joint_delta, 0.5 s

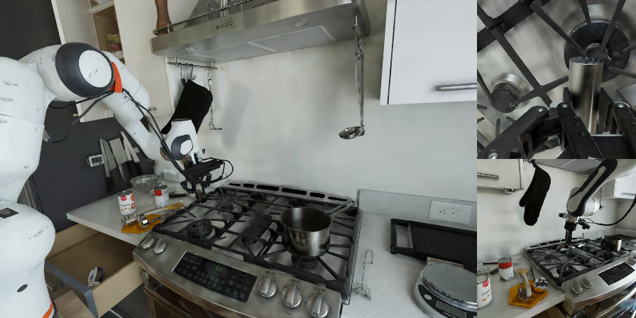R joints 16 20 0 -116 2 150 -51, 632 189 158, 21 7 -97, -89 42 -16, 31. Camera -3 -559 546, 75 61 -24, 62 -78 -7

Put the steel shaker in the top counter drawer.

R702449504392479488737469
